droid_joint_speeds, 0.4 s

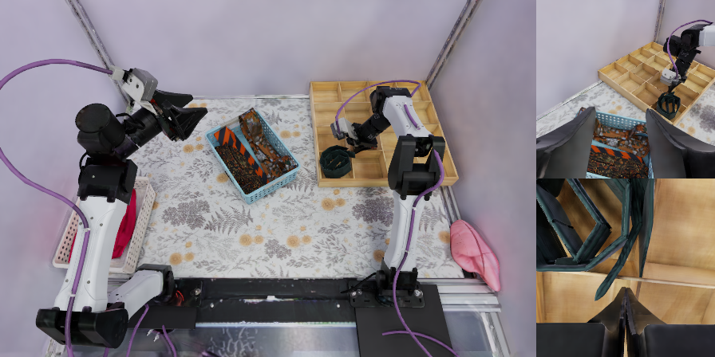R joints -1 133 116 -77 -27 -102, 447 -269 68, -3 47 -88, 99 16 5, 0. L joints -3 59 71 -4 42 -7, 305 169 451, 70 -71 8, -71 -70 2, 47. Camera -171 -1 960, 50 2 -87, 1 -100 -2

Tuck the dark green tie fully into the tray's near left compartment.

[0.02, -0.09, -0.15, 0.07, 0.00, 0.02, 1.00, 0.00, 0.00, 0.00, 0.00, 0.00, 0.00, 0.43]
